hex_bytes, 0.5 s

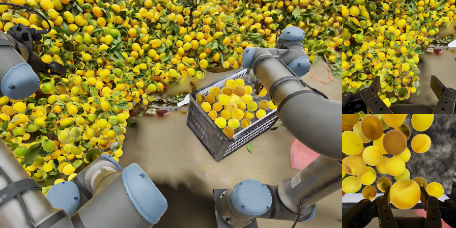R 459 740 660, 0 100 -1, 84 1 54, 53. L -415 523 523, 1 88 47, 100 -2 2, 88. Camera 1125, 2 82 57, 100 -2 0

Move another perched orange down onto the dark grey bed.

8159E17D7800800800A99800800800800800800002
